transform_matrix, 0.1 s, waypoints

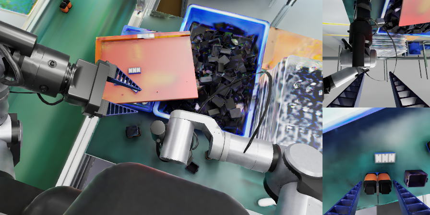R 250 -21 33, 6 -1 -100, -29 -96 0, 68. L 293 101 364, 14 -81 -57, 98 17 0, 53. Camera 143 -10 835, 30 10 -95, 30 -95 0
right matrix: 0.956 -0.287 0.055 0.250 -0.286 -0.958 -0.014 -0.021 0.057 -0.003 -0.998 0.033; gripper: 0.068
left matrix: -0.098 0.985 0.143 0.293 0.564 0.174 -0.807 0.101 -0.820 0.001 -0.573 0.364; gripper: 0.053

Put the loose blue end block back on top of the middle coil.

right matrix: 0.957 -0.286 0.053 0.253 -0.286 -0.958 -0.013 -0.022 0.055 -0.003 -0.998 0.060; gripper: 0.069
left matrix: -0.085 0.986 0.142 0.293 0.568 0.165 -0.807 0.101 -0.819 0.012 -0.574 0.364; gripper: 0.054
